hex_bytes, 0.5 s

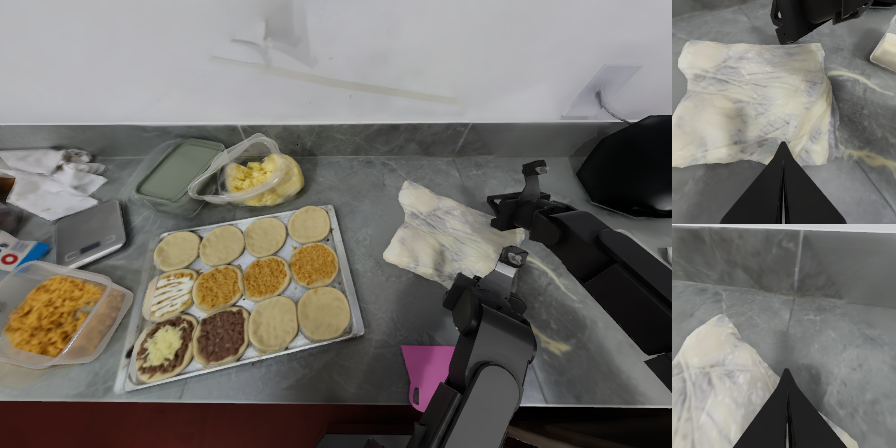R 362 444 352, -17 55 82, 98 0 20, 0. L 261 452 151, 37 69 62, 87 -1 -50, 0. Camera 493, -1 84 54, 100 1 0

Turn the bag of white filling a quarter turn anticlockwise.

8557FE7757FF7F380E9998187F977A804807806999
